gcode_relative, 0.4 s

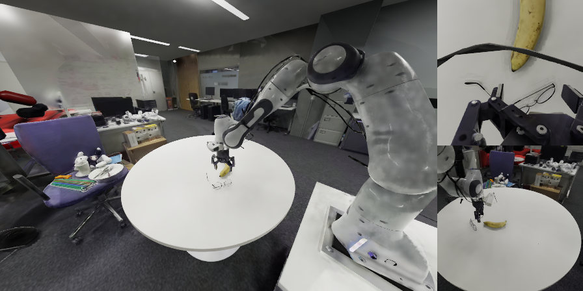R 604 55 75, -3 -1 -100, -89 -46 4, 87. Camera 168 542 571, 63 -64 -44, -72 -70 0

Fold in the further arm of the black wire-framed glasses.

G91 G1 X-16.5 Y31.3 Z0.0 A0.0 B0.0 C2.5 S87.2
